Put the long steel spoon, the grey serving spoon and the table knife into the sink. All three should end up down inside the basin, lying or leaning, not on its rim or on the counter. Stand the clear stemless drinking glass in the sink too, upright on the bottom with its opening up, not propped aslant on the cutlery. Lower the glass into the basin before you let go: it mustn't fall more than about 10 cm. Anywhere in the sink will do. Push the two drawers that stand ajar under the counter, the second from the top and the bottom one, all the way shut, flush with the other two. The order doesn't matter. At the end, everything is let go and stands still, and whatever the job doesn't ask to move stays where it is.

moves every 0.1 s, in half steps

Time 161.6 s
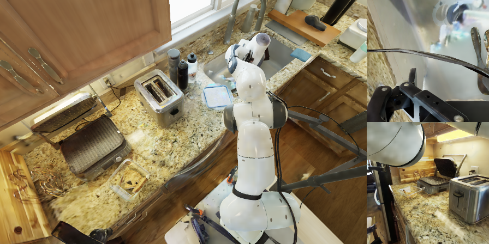C563 R600709474505585552522549416087e564638327

R500508498
R500510500
R502504502
R506500503
R506498503
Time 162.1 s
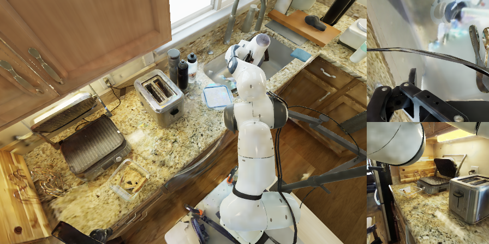C563 R599711473505586551521549415087e565638327

R505498505
R501496504
R499496506
R497496506
R499498506
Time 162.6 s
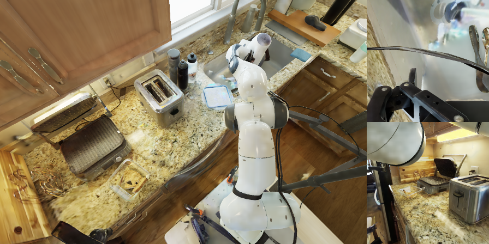C563 R600710473504586551521549415087e565638327

R499502504
R502504502
R502506502
R502504502
hold
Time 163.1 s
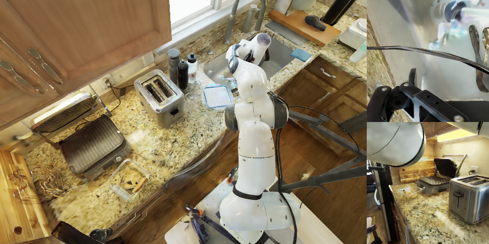C563 R600710473504586550521549415087e565638327

hold
hold
hold
hold
hold
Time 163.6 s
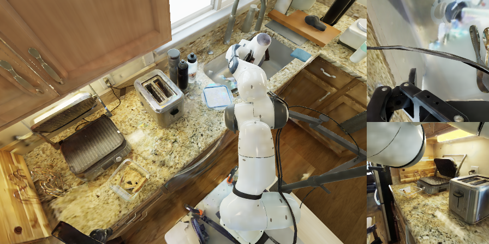C563 R600710473504586551521549415087e566639327

hold
hold
hold
hold
hold
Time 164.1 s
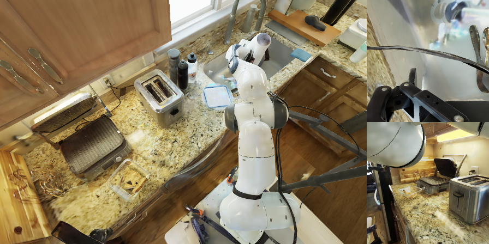C563 R600710473504586551521549415087e566639327

hold
hold
hold
hold
hold
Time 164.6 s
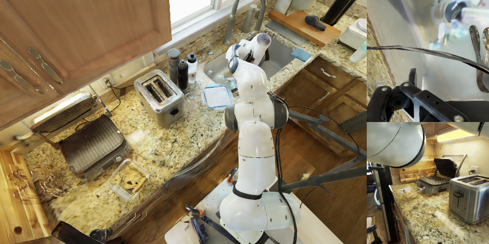C563 R600710473504586551521549415087e566639327

done
